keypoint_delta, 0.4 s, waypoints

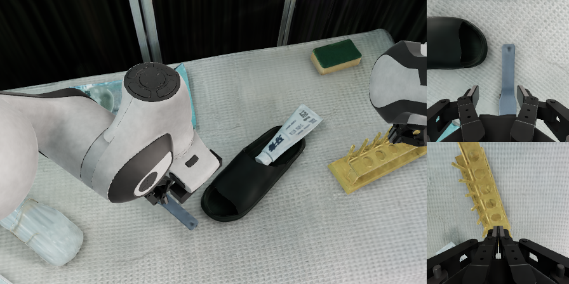R 334 676 397, 0 100 0, 14 0 -99, 2. L -72 750 327, 1 100 1, -69 1 -73, 55. Camera 849, 0 87 49, 100 0 0

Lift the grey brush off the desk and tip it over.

R500500500501500495500500504 L490511487504499499495500495
